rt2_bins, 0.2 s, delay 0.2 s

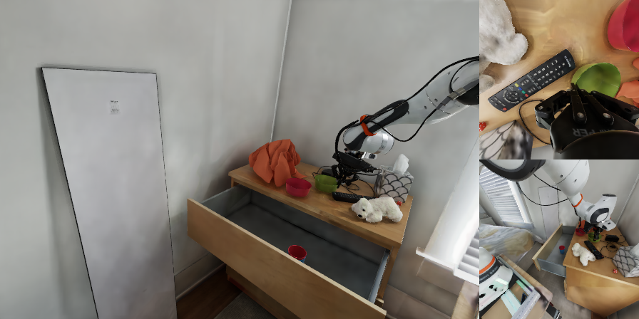R 613 -407 44, 19 4 -98, 96 18 19, 3. Camera 160 602 504, 71 -61 -35, -63 -78 7

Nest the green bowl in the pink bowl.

0 128 128 144 128 128 128 255
